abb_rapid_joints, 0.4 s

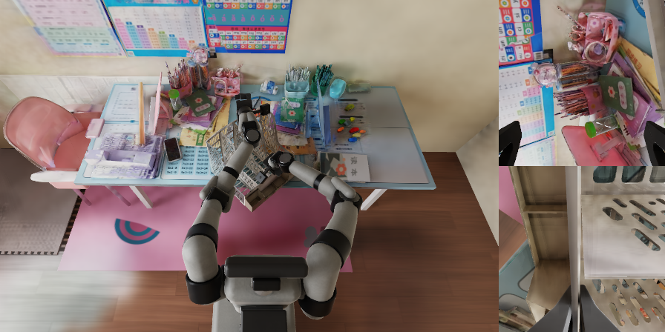R joints -60 26 -69 -79 -34 5 -73, 528 -97 88, 14 -16 -98, 74 68 0, 4. L joints -46 -8 -24 -62 -73 40 -39, 751 69 301, 89 17 -43, -42 -8 -90, 89. Camera -115 42 1220, 51 -1 -86, 0 -100 1
T_ROB_R: MoveAbsJ [-60.5,26.0,-69.0,-79.0,-34.0,5.4,-73.4], vmax, fine, tool0;
T_ROB_R: g_MoveTo 4.0;
T_ROB_L: MoveAbsJ [-46.1,-7.6,-24.0,-62.2,-72.7,39.6,-38.7], vmax, fine, tool0;
T_ROB_L: g_MoveTo 88.5;

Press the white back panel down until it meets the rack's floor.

T_ROB_R: MoveAbsJ [-60.2,26.0,-69.1,-79.1,-34.2,5.6,-73.2], vmax, fine, tool0;
T_ROB_R: g_MoveTo 42.9;
T_ROB_L: MoveAbsJ [-47.2,-5.1,-26.8,-66.8,-71.8,41.9,-45.4], vmax, fine, tool0;
T_ROB_L: g_MoveTo 89.5;
